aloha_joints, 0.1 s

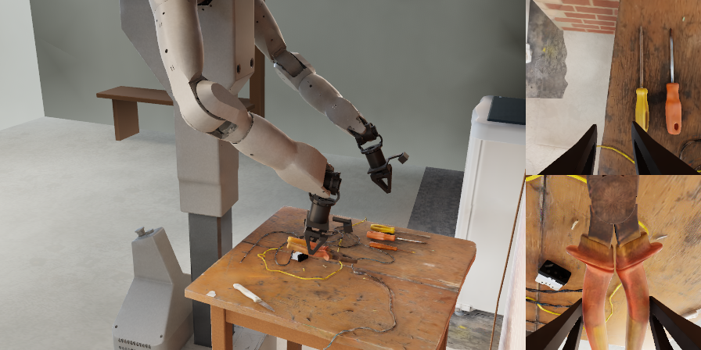R joints -34 -40 80 75 -107 -53 -42, 423 -226 94, -17 -4 -98, 22 -97 0, 57. L joints 23 32 -54 -74 76 33 -37, 588 191 144, 43 0 -90, -1 -100 0, 31. Torso joints -37. Base. Camera 785 -1745 886, -30 89 -34, 95 32 0
[0.394, 0.564, -0.940, -1.294, 1.329, 0.573, -0.646, 0.35, -0.597, -0.705, 1.391, 1.306, -1.863, -0.927, -0.740, 0.63, -0.037, 0.000, 0.000, 0.000]

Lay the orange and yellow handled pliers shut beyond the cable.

[0.388, 0.589, -0.932, -1.318, 1.336, 0.579, -0.646, 0.36, -0.624, -0.604, 1.439, 1.326, -2.072, -0.837, -0.925, 0.18, -0.037, 0.000, 0.000, 0.000]
